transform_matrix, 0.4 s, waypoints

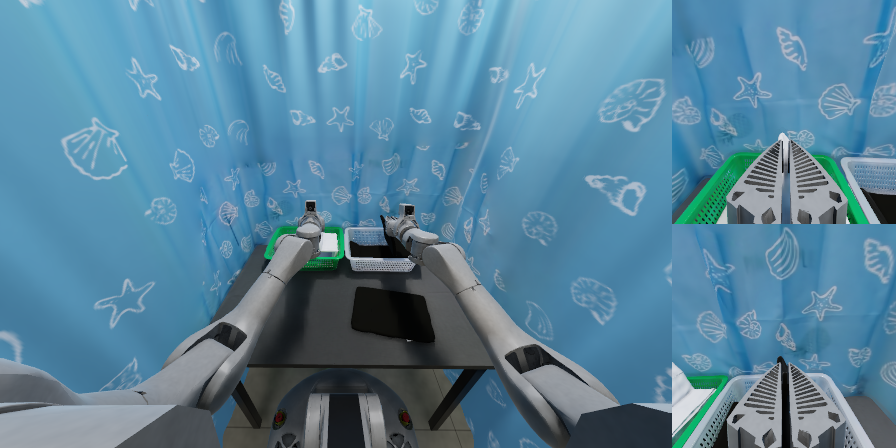R 640 -217 241, 97 1 -26, -1 -100 -5, 10. L 660 130 248, 96 8 -26, 7 -100 -5, 9. Base. Camera -117 24 656, 86 0 -51, 0 -100 0
right matrix: 0.261 -0.007 0.965 0.640 -0.054 -0.999 0.008 -0.217 0.964 -0.054 -0.261 0.241; gripper: 0.010
left matrix: 0.260 0.070 0.963 0.660 -0.029 -0.996 0.080 0.130 0.965 -0.049 -0.257 0.248; gripper: 0.009
base: 0.000 0.000 0.000

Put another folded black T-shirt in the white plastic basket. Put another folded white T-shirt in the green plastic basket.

right matrix: 0.318 -0.006 0.948 0.640 -0.090 -0.996 0.023 -0.120 0.944 -0.092 -0.317 0.150; gripper: 0.000
left matrix: 0.321 0.066 0.945 0.654 -0.061 -0.994 0.090 0.221 0.945 -0.087 -0.315 0.159; gripper: 0.000
